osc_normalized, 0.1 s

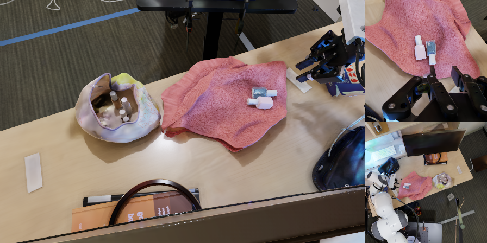R 569 174 123, -9 -52 -85, -99 14 2, 35. Camera 965 -126 607, -45 0 -89, -2 100 1

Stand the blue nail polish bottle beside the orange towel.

[0.001, -0.006, -0.018, -0.004, 0.000, 0.009, 0.19]
